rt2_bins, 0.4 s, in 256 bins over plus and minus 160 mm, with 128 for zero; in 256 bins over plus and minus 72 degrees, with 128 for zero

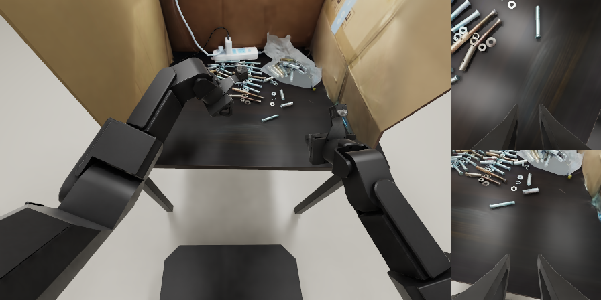R 519 -217 98, 78 12 -61, 15 -99 0, 31. L 622 16 95, 19 -43 -89, -92 -40 0, 23. Base. Camera 220 25 555, 50 0 -87, -1 -100 0

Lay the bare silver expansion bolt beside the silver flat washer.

0 128 128 128 128 128 128 174 127 135 127 130 128 128 193 128 128 128
